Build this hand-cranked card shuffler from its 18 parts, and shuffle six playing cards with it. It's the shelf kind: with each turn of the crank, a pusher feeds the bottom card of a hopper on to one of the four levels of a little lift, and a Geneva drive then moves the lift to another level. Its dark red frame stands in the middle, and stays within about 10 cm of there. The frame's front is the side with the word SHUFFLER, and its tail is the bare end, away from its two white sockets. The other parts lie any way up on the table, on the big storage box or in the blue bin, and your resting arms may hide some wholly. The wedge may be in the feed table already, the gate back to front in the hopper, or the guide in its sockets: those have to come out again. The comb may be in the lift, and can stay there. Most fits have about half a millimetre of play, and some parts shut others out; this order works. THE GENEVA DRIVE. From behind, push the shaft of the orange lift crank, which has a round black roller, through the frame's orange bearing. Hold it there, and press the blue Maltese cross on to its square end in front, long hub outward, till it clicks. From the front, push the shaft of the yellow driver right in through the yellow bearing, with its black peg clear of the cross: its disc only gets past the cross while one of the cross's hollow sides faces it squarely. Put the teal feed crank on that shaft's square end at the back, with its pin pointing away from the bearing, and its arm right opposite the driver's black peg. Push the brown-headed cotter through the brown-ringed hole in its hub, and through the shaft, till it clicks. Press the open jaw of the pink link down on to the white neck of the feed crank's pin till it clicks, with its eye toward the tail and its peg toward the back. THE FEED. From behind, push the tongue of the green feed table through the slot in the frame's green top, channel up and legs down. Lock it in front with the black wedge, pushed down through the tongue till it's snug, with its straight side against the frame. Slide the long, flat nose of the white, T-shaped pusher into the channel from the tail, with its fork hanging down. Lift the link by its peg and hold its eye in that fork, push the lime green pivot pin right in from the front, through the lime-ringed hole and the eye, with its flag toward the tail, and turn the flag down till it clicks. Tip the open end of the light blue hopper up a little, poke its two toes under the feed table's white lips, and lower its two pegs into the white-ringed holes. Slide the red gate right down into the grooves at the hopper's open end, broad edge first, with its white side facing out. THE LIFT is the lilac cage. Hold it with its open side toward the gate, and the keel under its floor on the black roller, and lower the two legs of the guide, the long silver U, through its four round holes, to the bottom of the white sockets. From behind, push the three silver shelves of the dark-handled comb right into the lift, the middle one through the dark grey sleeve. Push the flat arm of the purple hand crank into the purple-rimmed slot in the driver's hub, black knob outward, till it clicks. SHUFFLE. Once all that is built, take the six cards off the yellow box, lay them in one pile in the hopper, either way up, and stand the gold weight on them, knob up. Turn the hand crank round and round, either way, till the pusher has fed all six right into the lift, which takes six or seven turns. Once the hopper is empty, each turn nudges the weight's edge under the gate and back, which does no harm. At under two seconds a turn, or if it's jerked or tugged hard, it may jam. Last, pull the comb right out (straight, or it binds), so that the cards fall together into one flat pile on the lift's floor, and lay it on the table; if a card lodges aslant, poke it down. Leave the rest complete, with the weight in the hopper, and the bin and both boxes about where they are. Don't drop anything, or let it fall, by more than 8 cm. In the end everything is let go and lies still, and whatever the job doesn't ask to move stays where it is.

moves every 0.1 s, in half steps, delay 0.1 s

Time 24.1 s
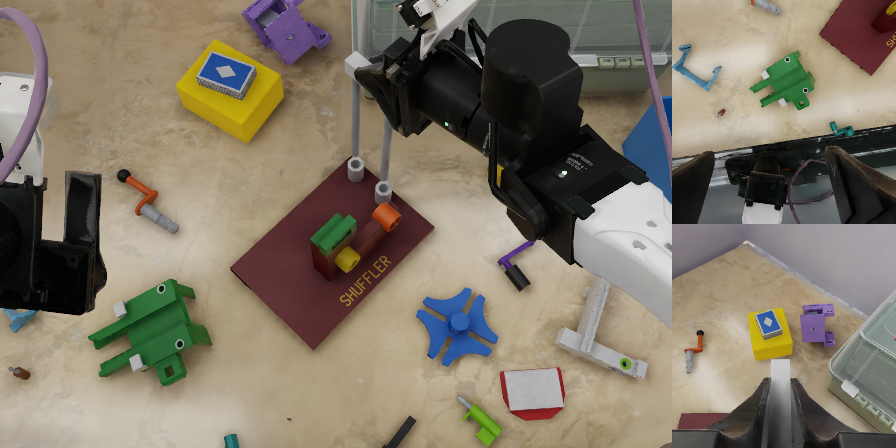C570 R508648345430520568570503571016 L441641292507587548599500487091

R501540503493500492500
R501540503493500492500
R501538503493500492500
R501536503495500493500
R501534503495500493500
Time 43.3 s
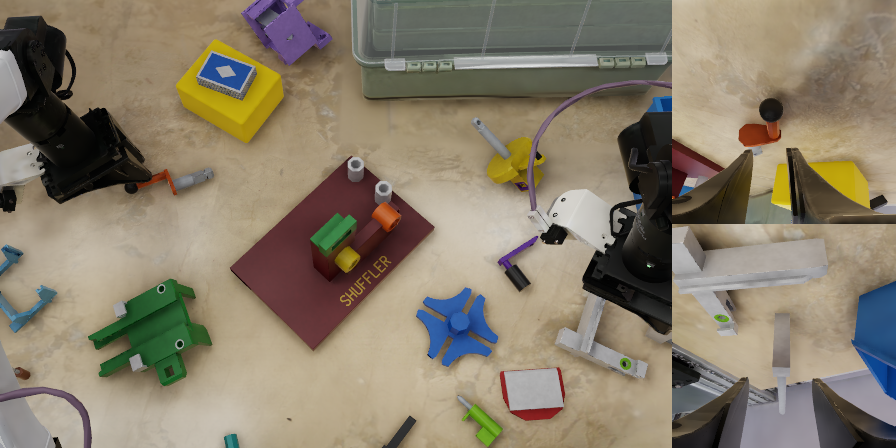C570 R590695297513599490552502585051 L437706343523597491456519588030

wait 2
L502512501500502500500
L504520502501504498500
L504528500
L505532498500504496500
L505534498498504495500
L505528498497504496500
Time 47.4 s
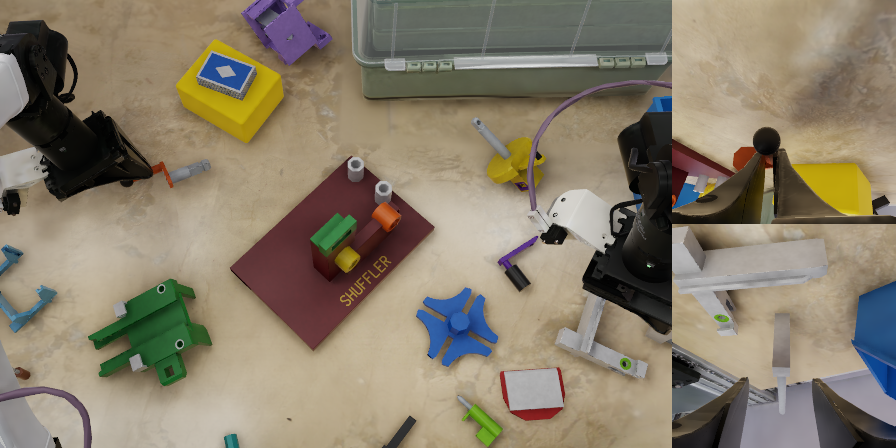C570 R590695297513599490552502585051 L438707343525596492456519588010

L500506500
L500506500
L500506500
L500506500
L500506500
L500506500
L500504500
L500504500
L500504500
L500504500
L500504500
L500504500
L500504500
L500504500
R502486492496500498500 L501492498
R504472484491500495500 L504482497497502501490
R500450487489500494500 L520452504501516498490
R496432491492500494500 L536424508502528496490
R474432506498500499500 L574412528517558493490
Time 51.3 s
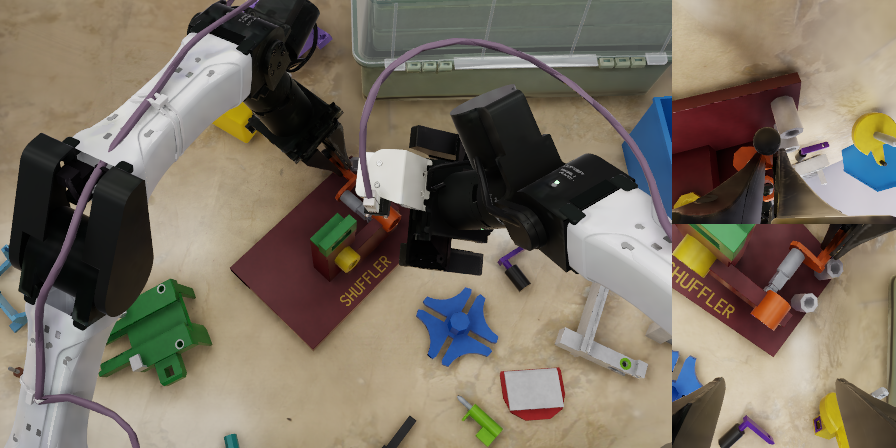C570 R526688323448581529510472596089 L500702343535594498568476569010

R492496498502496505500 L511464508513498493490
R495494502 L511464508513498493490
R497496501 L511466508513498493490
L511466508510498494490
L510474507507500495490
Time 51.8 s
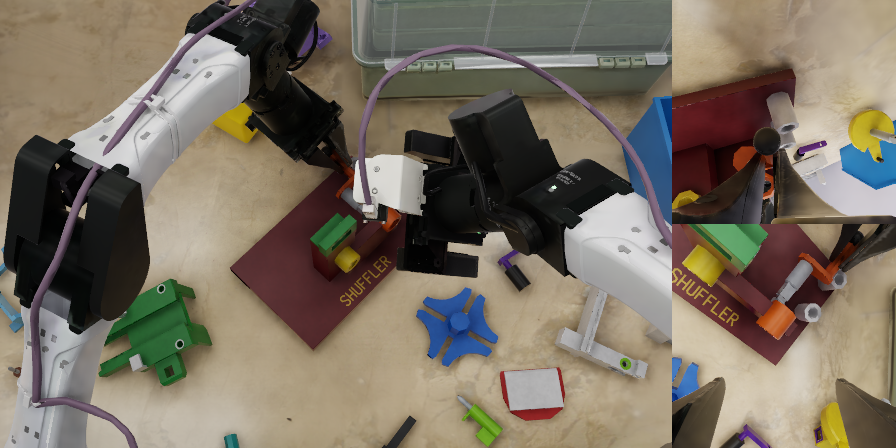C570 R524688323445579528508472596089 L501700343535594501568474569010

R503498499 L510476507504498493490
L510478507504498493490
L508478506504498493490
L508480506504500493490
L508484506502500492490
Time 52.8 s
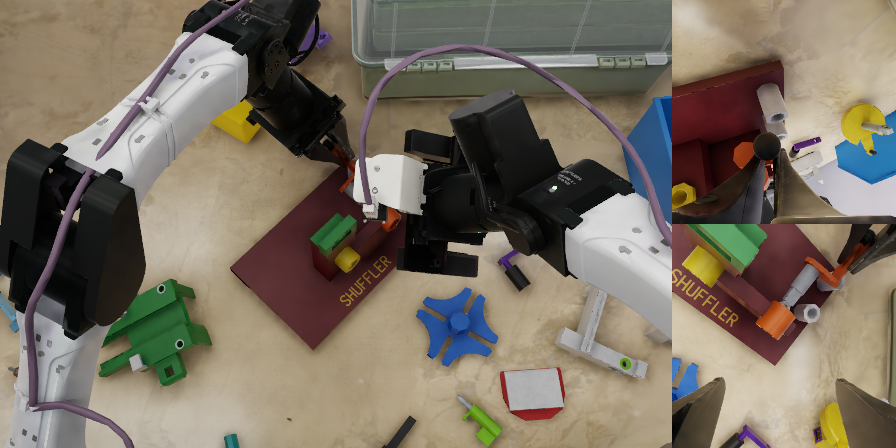C570 R524688323445579528508471595089 L502697344537593504567471568010

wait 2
L498504499500500500490
L496510495499500502490
L493508496496500500490
L488508496492502498490
L486506497487504495490
L487504495483506493490
L485504499481506492490
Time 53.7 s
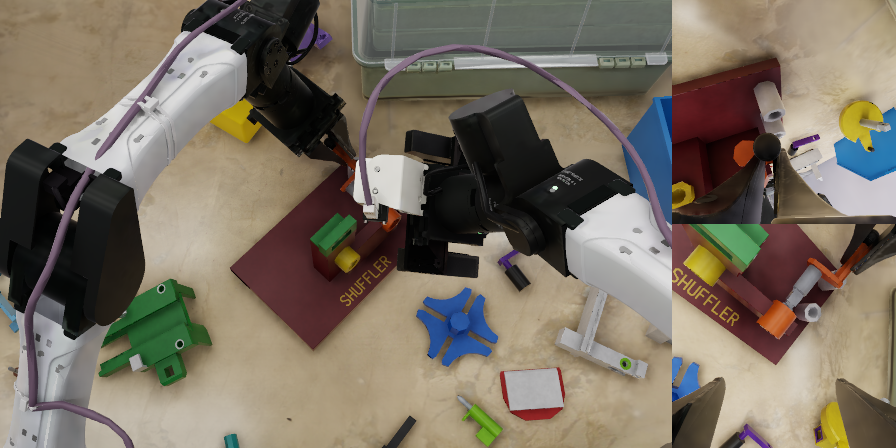C570 R524688323445579528508472596089 L502696344539592504567469568011

L483514498479506493490
L474550486474506506491
L464578483471506516491
L458592485473506522491
L456592488476506524491
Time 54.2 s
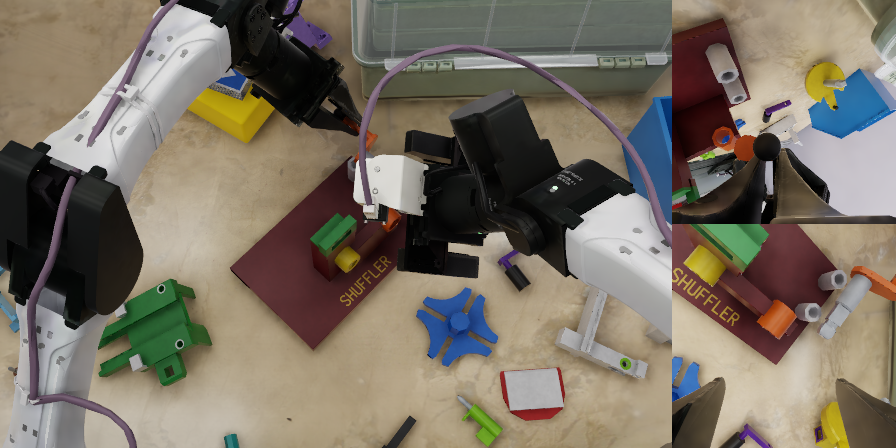C570 R524688323445579528508472596089 L505685348554584501562459567010

L461588484481504524491
L466584479484504526491
L466586479484504526491
L465588481485502528491
L463588480485502528491
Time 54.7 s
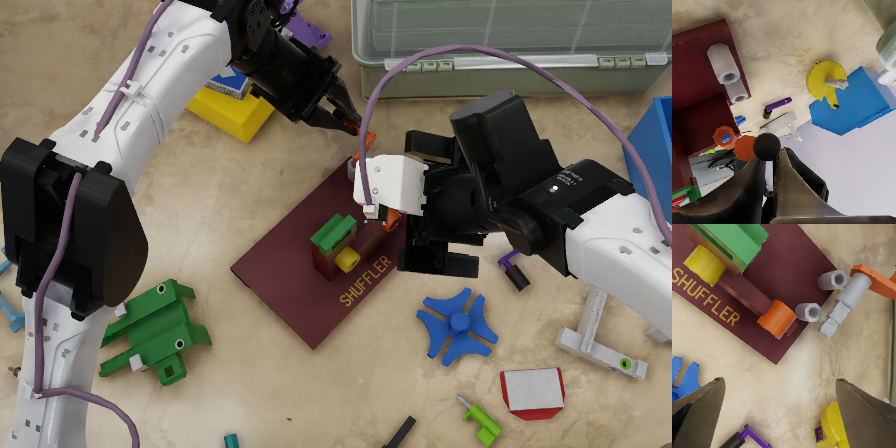C570 R524688323445579528508472596089 L505686348555583498562460568010

L463588480485502528491
L463588480485502528491
L466584482486502526491
L470570488490502524491
L475546496495500518491
L479526498500502516491
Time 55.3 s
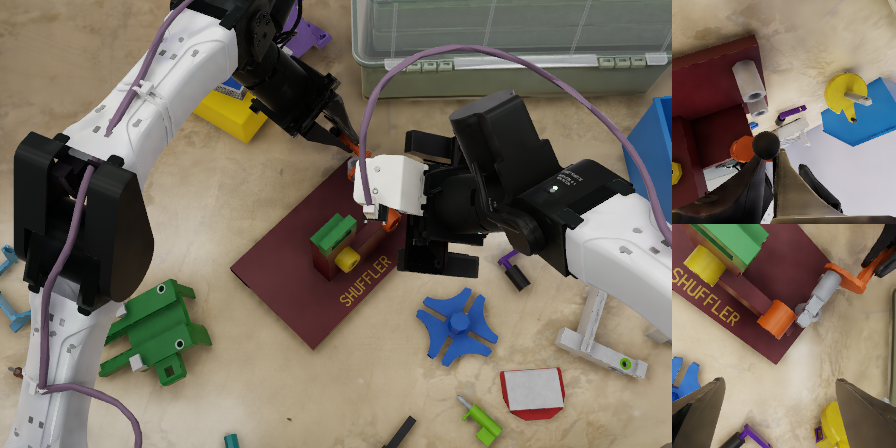C570 R524688323445579528508472596089 L504693346552585492564467569010

L479526498500502516491
L479524498500500516491
L479524498500500516491
L480522499501502514491
L480522499500502513491
L493508501502502505491
L504492502504502497491
L505490503507504499491
L504486505509508500491
L505482507513510500491
L505478512515510501491
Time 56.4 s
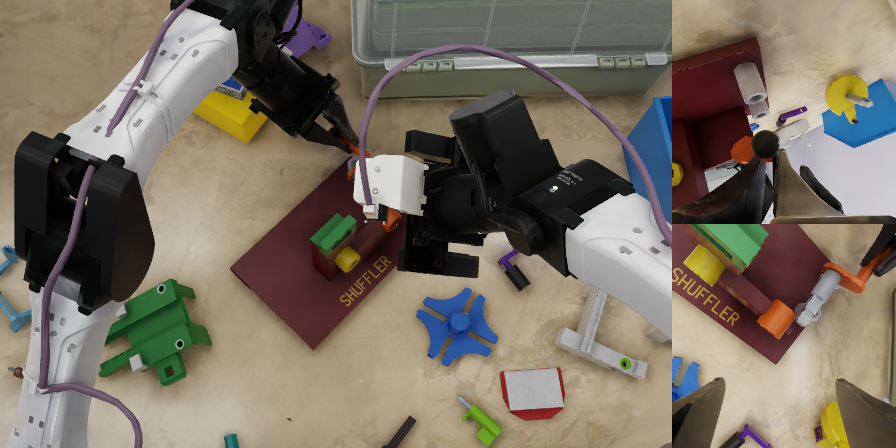C570 R524688323446579528508472596089 L504693346551586493565467568010

L503476515519506499491
L509470516519504494491
L516460522524502485491
L520448526528500481491
L522434530533500477491
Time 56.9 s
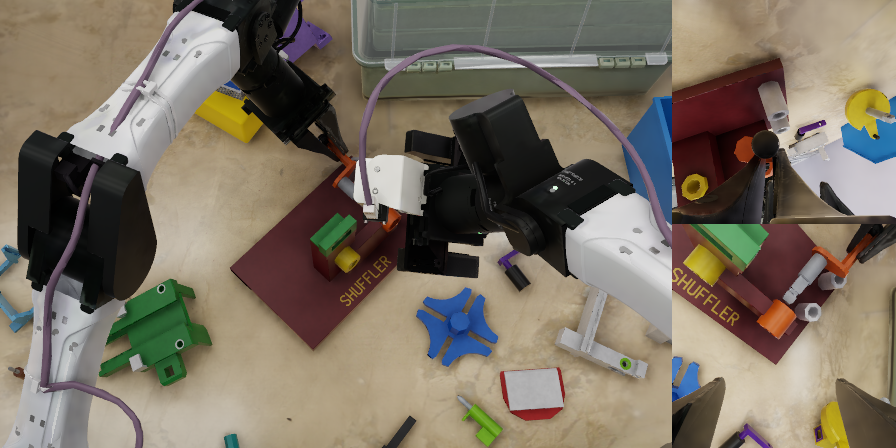C570 R524688323446579528508472596089 L500698345543590492571472564010

L525410538539498473491
L528394542544498469491
L526394541544498469491
L525402538544500469491
L522408539544500469491
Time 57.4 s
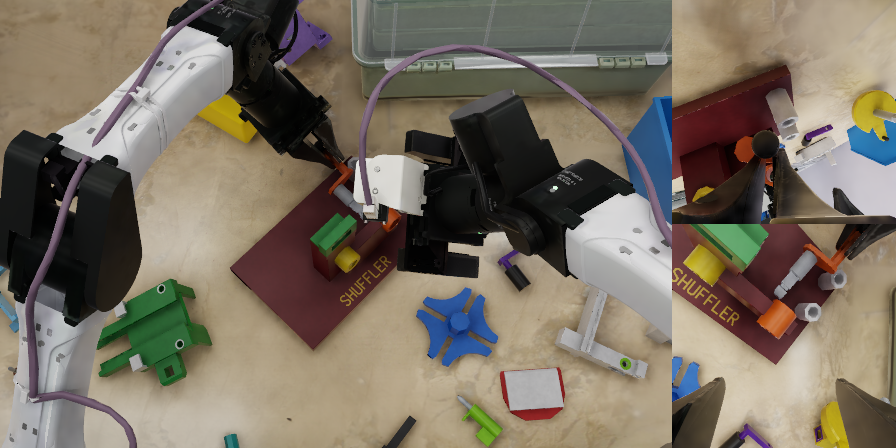C570 R524688323446579528508472596089 L499699344544590498572466560010

L520412540544500469491
L519410542544500469491
L517408541544498469491
L516408538544498469491
L519412533538500471491
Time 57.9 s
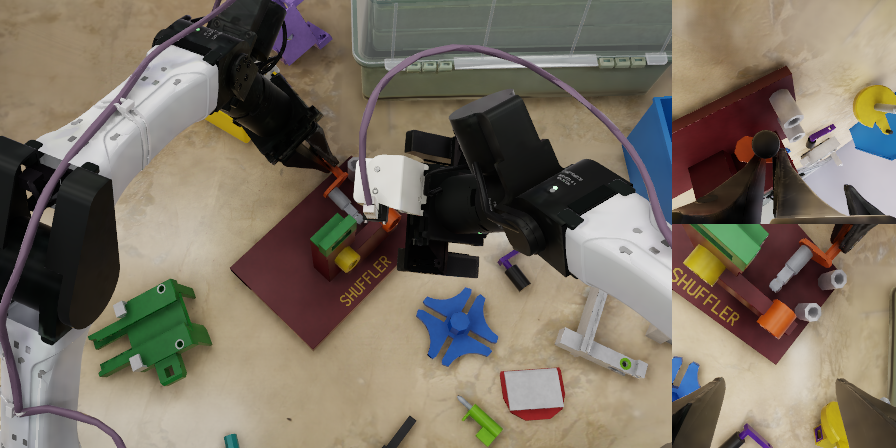C570 R524688323446579528508472596089 L497700343547588506572457555010

L522414532537500470491
L526414536531500471491
L524418531528498472491
L525416529527498471491
L523418526526498473491
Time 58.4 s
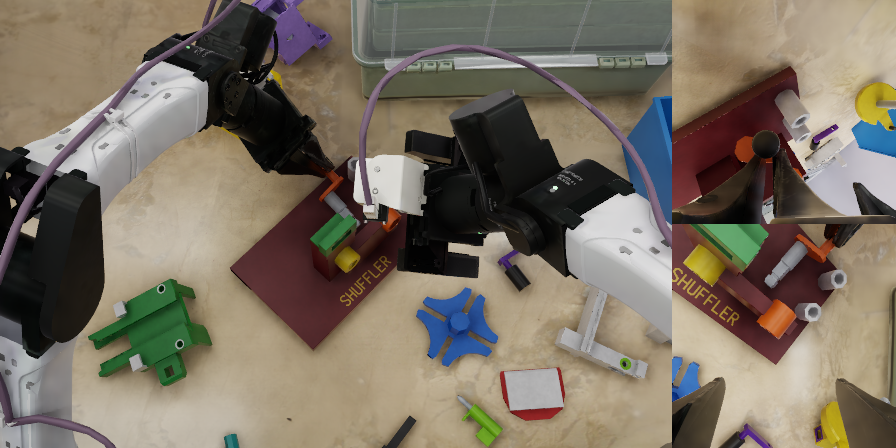C570 R524688323446579528508472596089 L496701342549586510571453553010

L523414526524498472491
L525412529526498473491
L525410529526500473491
L527410530524500472491
L528408533524500472491
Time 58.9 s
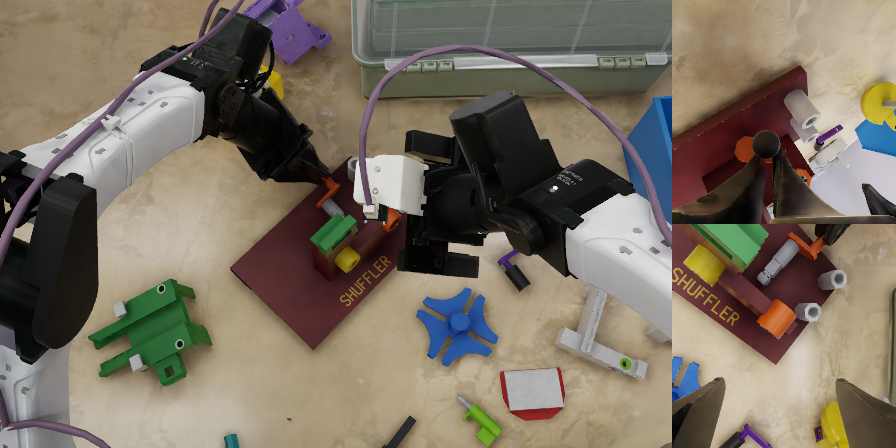C570 R524688323446579528508472596089 L495702341549586511571453552010

L528410533523498474491
L529410531523498474491
L529410531523500474491
L528414528520500475491
L524432522516500479491
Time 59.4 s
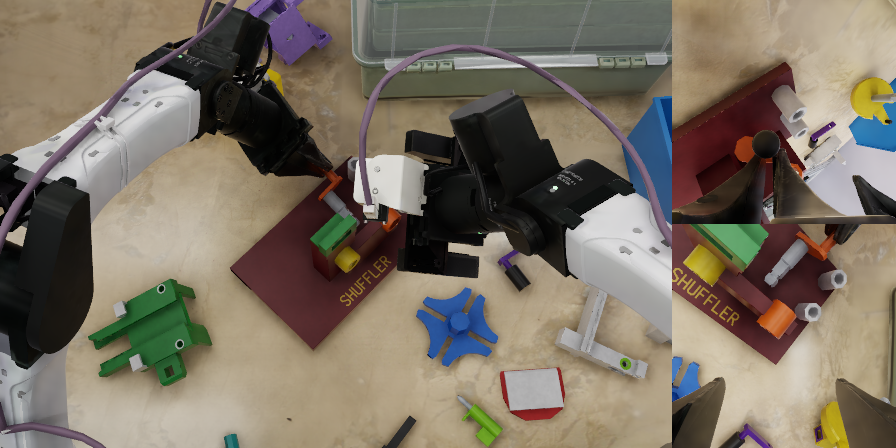C570 R524688323446579528508472596089 L496698343553584515569448550010

L518458517510500485491
L512482511505500491491
L505496507
L502502505
L500504504
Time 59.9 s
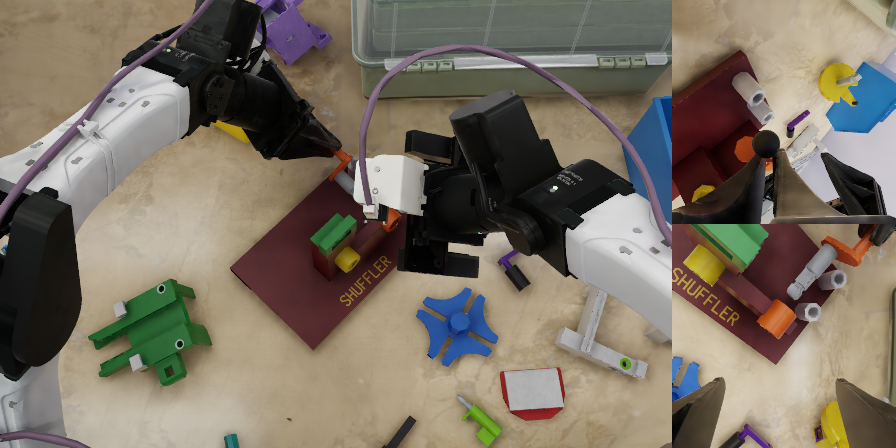C570 R524688323446579528508472596089 L499691345560578520564439547010

L498504504
L499504502
L497508501
L498508499
L498508499
L498508499
L498508499
L498508499
L498508499
L498508499
L498508499
L498508499
L501506498
L505504496496498500491
L508508493493498501491
L510510490491496500491
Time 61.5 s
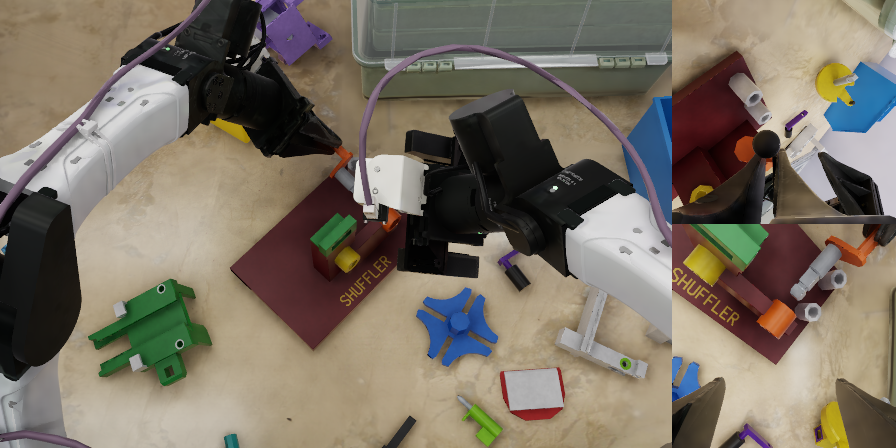C570 R524688323446579528508472596089 L499690345560577520564439547010

L511512488491498500491
L511510488491498500491
L508510489493500501491
L508510489493500501491
L508508489
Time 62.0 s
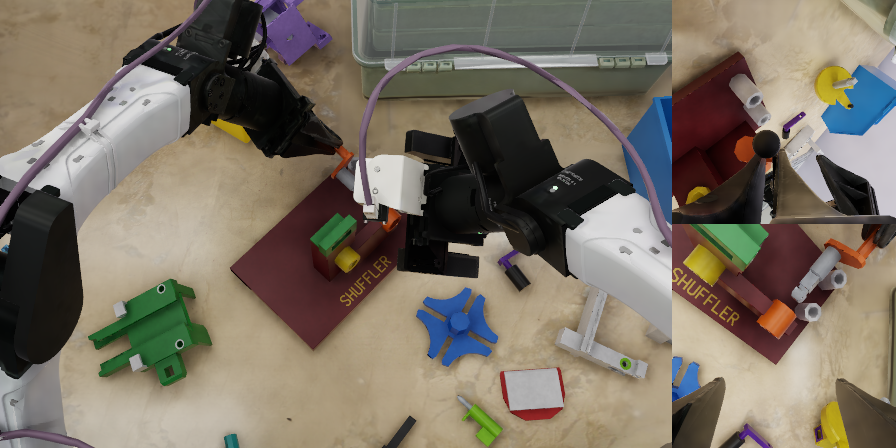C570 R524688323446579528508472596089 L499691346560578520562440549010

L508506489
L507504488
L508504489
L506504489
L506504489
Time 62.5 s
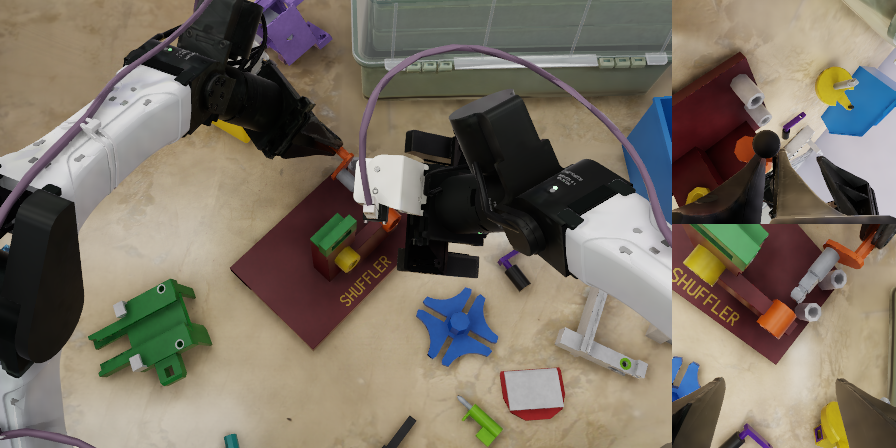C570 R524688323446579528508472596089 L499691345560578519562440550010

L506502492
L505500496
hold
hold
hold
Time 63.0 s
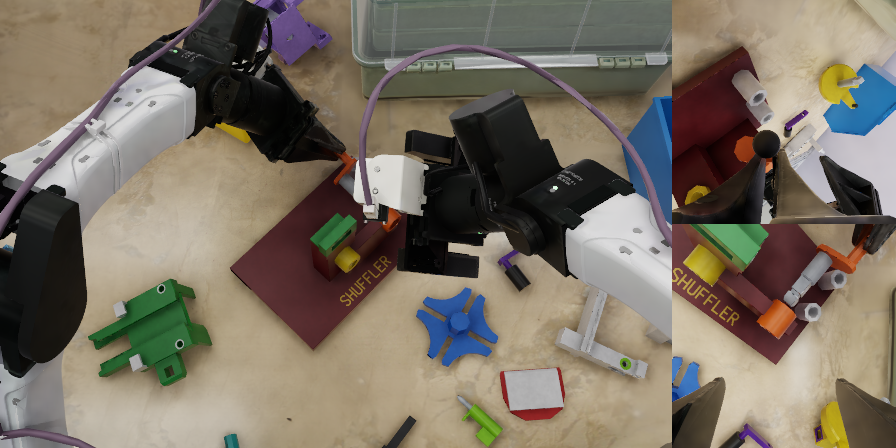C570 R524688323446579528508472596089 L500692344559579518563441551010

hold
L503498499
L505498496
L505498496
L505498496
L504498497
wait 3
L501498503
L503496506505500498491
L503496506
L504494505
L505496503504500497491
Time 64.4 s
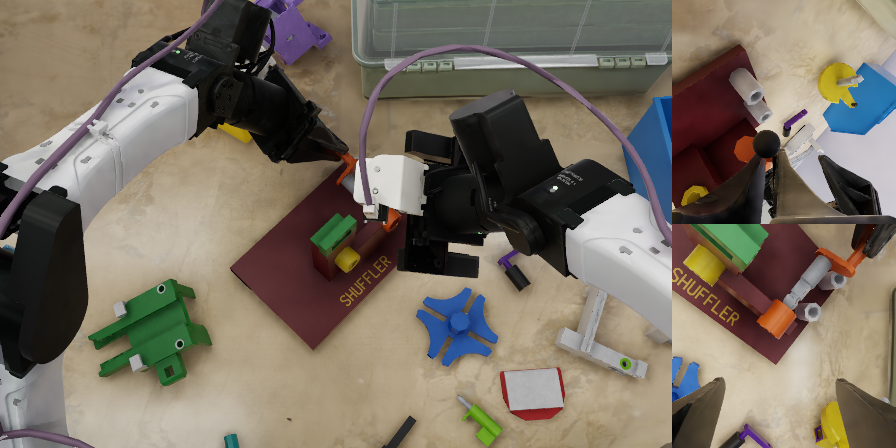C570 R524688323446579528508472596089 L501692344560578517563441551010

L505498498500500496491
L505500498
L506500497498500495491
L511504492497500494491
L514506487496502491491
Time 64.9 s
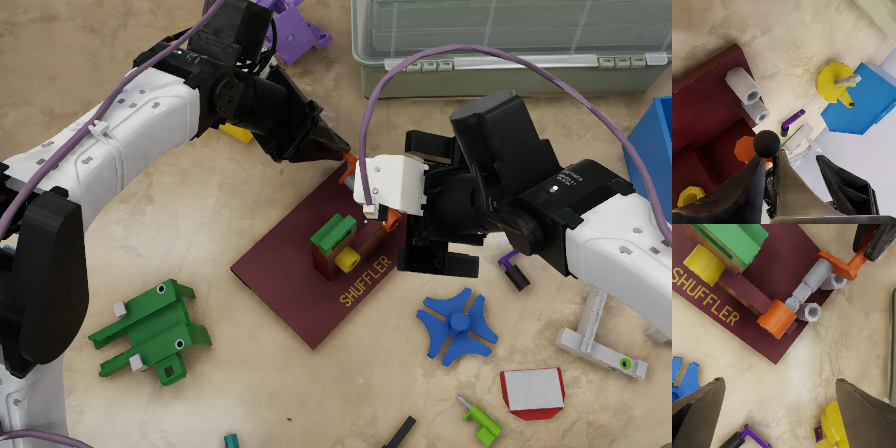C570 R524688323446579528508472596089 L501691344560578518562441551010

L514506487495502493491
L516506483496502491491
L500500500500500500491
hold
hold
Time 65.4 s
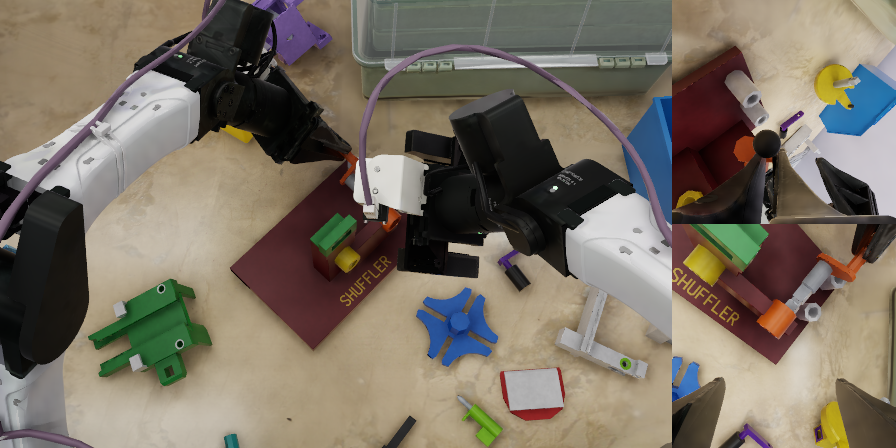C570 R524688323446579528508472596089 L501692344560577518561440552010

hold
L498498499
L496498498498502504491
L496496500
L493494501
L492498498
L492500498
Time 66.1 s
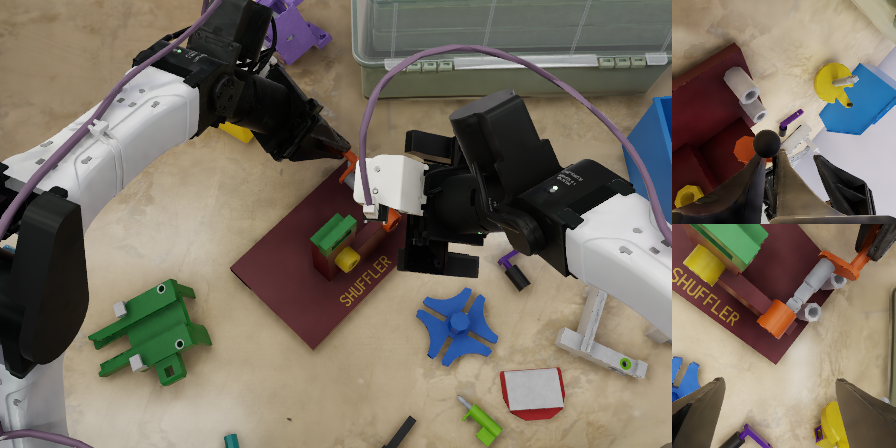C570 R524688323446579528508472596089 L501691344560578518562441552010

L492500498
L492498498
L493498501
L493498501
L493498501
L493498501
L493498501
L494498499
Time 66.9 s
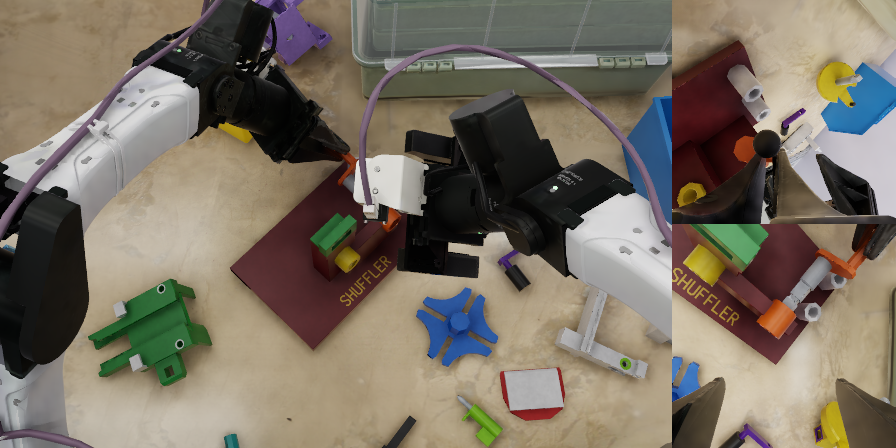C570 R524688323446579528508472596089 L501691343559579517562442552010

L496498500
L496498498
hold
hold
hold
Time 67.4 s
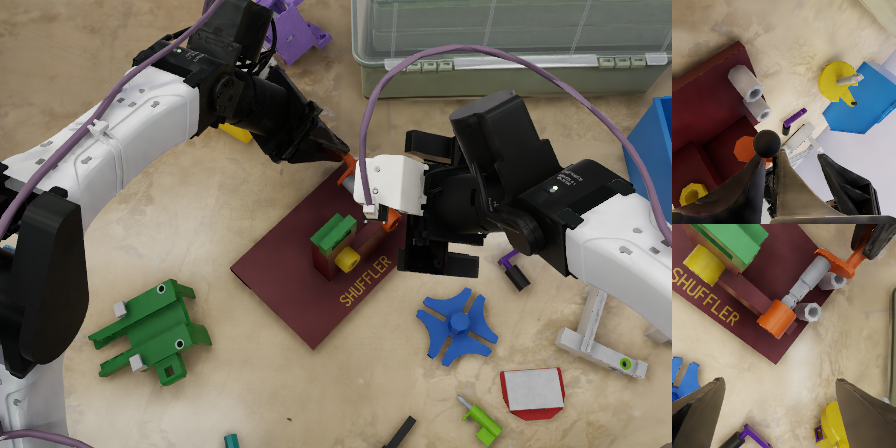C570 R524688323446579528508472596089 L501691343559579517563442552010

L500496500
L500494500
L500494500
L500494500
L500494500
L501494503
L501496503
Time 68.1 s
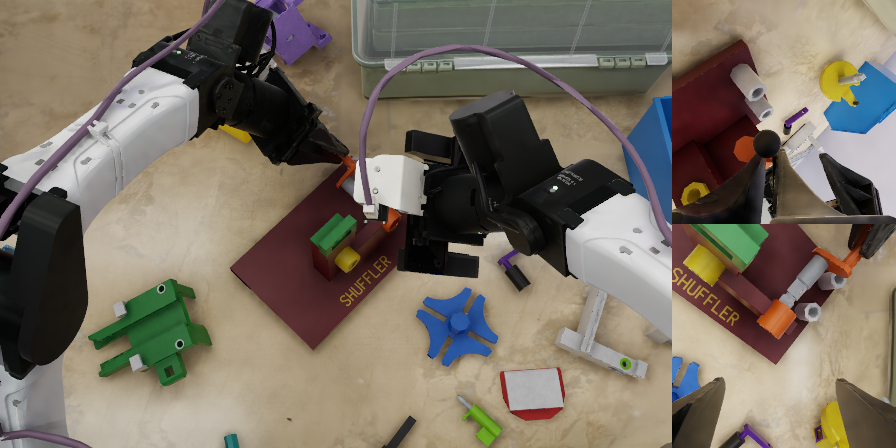C570 R524688323446579528508472596089 L501691343559579516563442552010

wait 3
L505498498
L511496497502500496491
L516496495
L516496495
L514498496
L516498495500498496491
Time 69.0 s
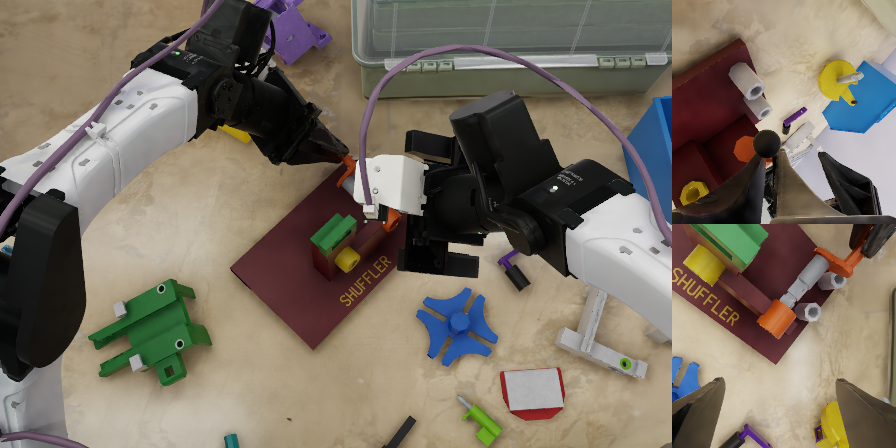C570 R524688323446579528508472596089 L501691343560579517562441552010

L520502492498500492491
L524504488494500490491
L524504488494502490491
L526504485494502490491
L530504482494504490491
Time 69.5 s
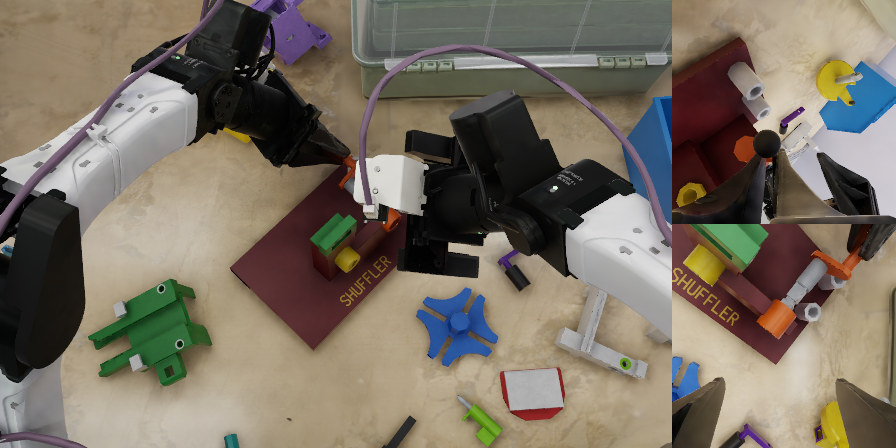C570 R524688323446579528508472596089 L501691342561578517561441553010

L530504482494504490491
L531502480494504490491
L532502478494504490491
L530502482494504490491
L531502480496504491491
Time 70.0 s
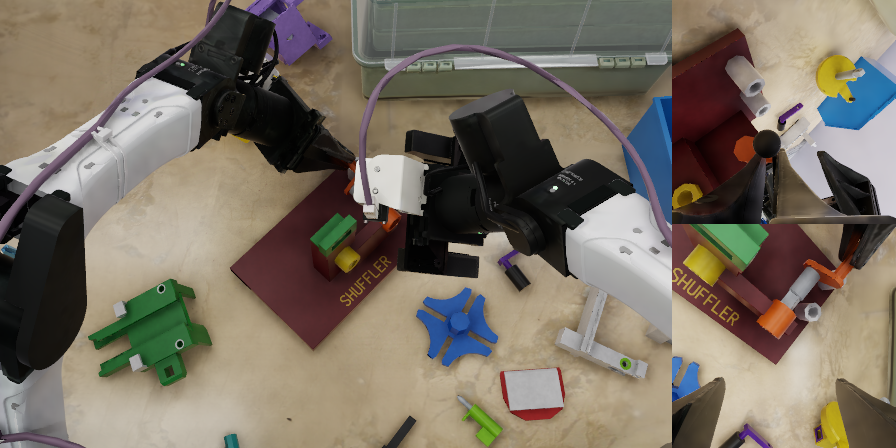C570 R524688323446579528508472596089 L503692341563576515559441555010

L532500478496504491491
L531500480495504493491
L528498481497502494491
L527498483498502495491
L527498483498502495491
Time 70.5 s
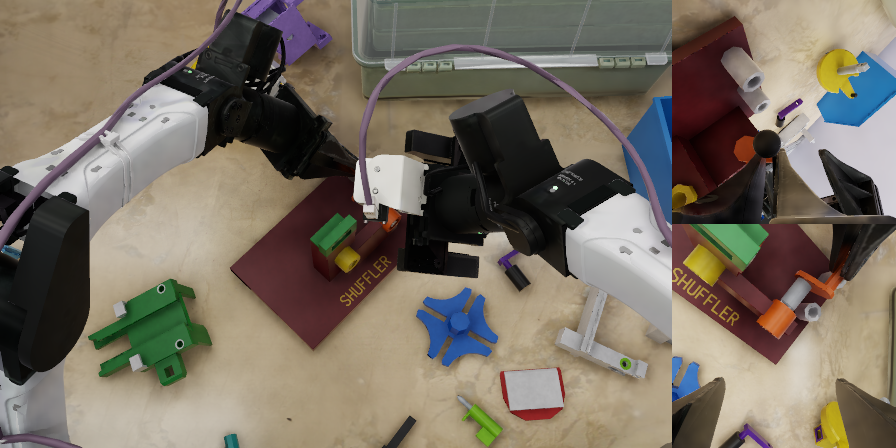C570 R524688323446579528508472596089 L505693339564575513558441556010

L527496483498502495491
L528496481
L524496485
L525496484
L525496484
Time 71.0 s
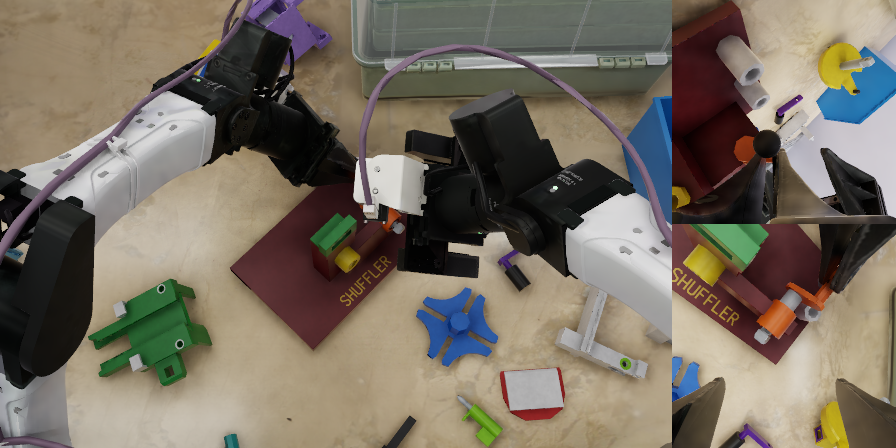C570 R524688323446579528508472596089 L507693337565575512558441557010

L524496485
L525496484500502496491
L525496484
L521496486
L515498490
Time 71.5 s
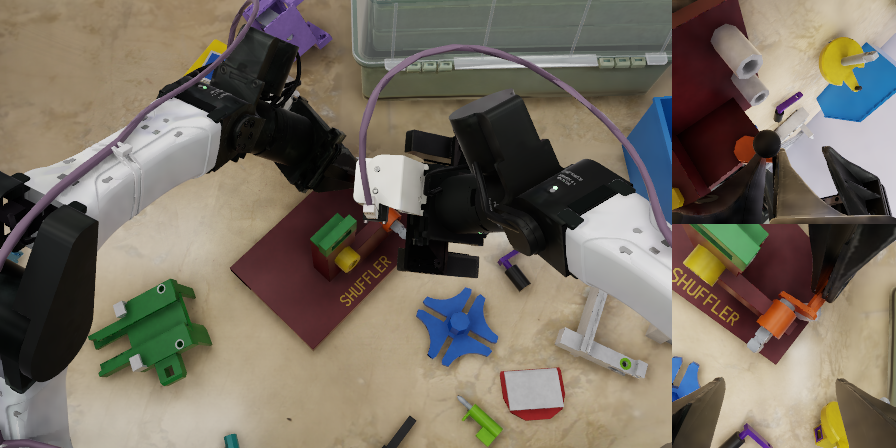C570 R524688323446579528508472596089 L509694335566575512557441557010

L507500495502500501491
L506498497
L506498497
L506498497
L506498497
L506498497
L506500497
L506500497
L504500497
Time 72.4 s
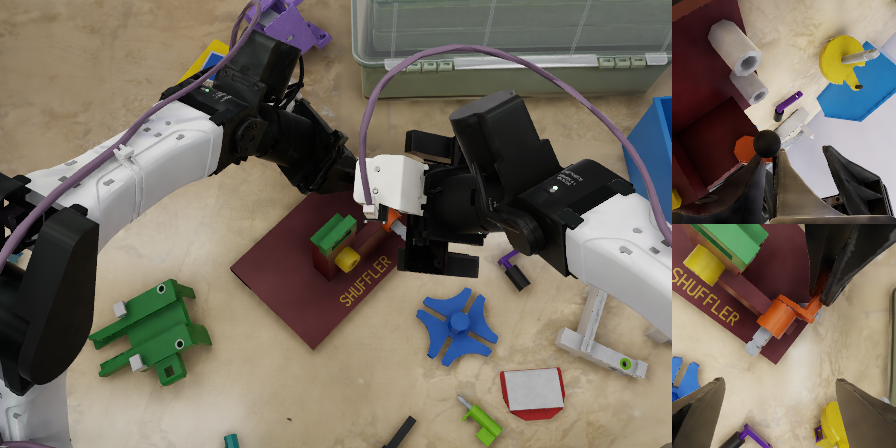C570 R524688323446579528508472596089 L510693334566575512557441557010

hold
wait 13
R507500483501492485500
R513498466500484470500
R521500432503460443500
R526498405508438421500
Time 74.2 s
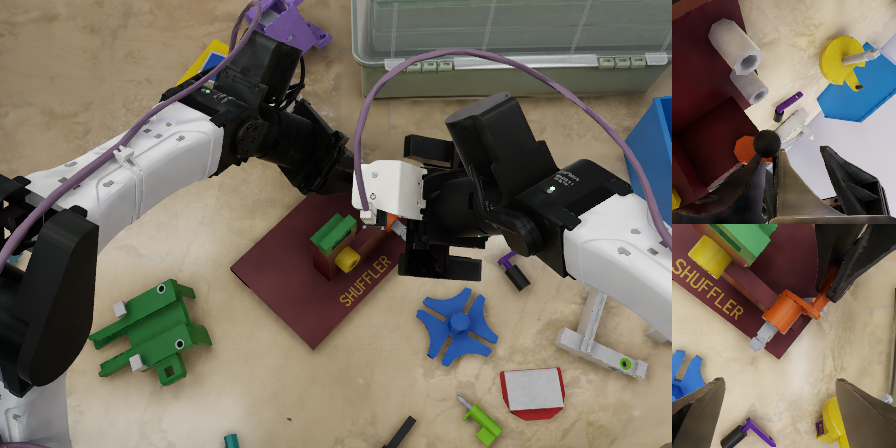C570 R525688321450583526503472596089 L510693334565575512557441557010

R532506393512424409500
R545510395513418407500
R551518412515418408500
R553522426517416412500
R555546434514420419466
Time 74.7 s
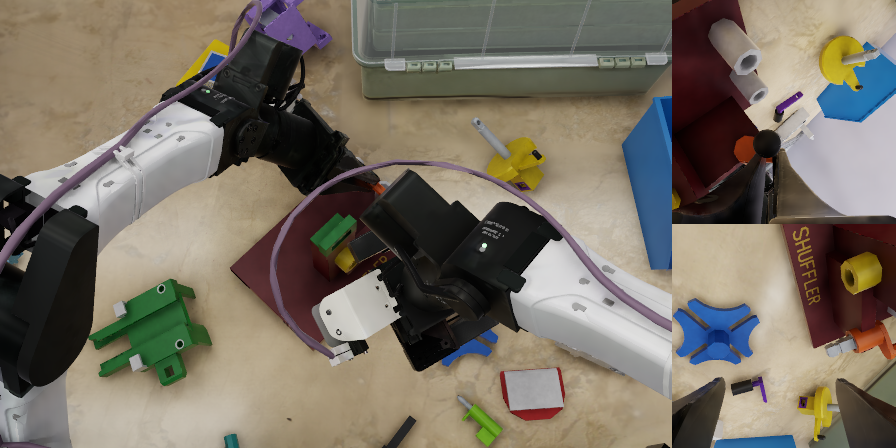C570 R524689303482597518449475582089 L510693334565575512557441557010

R562574435508424421466
R568584450501446435476
R559576470500464450500
R544548490499480468500
R530528495500488479500
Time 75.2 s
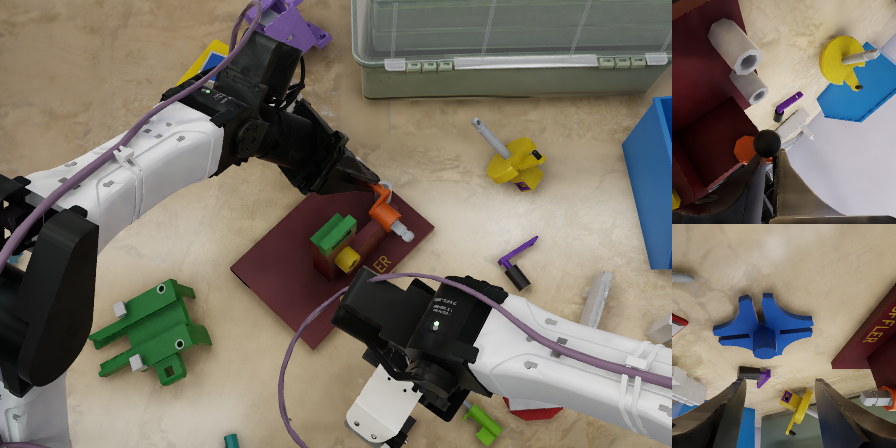C570 R530699293507598520418494558056 L510693334565575512557441557010

R521518495500490484500
R522518493499492486500
R523518492499492486500
R524518490497494485500
R523516492497494485500
